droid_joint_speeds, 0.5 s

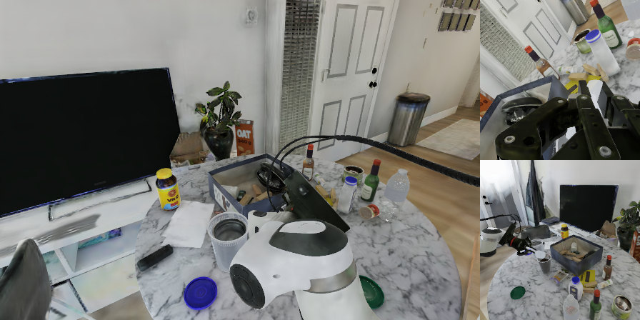R joints 103 77 -68 -116 -2 116 -29, 493 114 205, 22 -95 -20, -81 -7 -59, 15. Camera 264 587 589, 65 -61 -46, -69 -72 -3

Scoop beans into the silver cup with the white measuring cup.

[-0.09, 0.13, 0.06, 0.18, -0.10, -0.15, 0.04, 1.00]
